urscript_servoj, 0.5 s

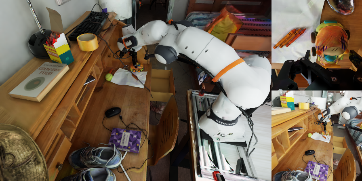R joints -25 73 -31 -55 23 115 121, 529 -528 228, -20 -6 -98, 17 -98 2, 89. Camera 327 443 925, 15 -68 -72, -98 -21 0
servoj([-0.4406, 1.2688, -0.5384, -0.9521, 0.3940, 2.0042, 2.1185])
rq_move(0)

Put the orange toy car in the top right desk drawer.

servoj([-0.4783, 1.3324, -0.5254, -0.8459, 0.3944, 1.9677, 2.1000])
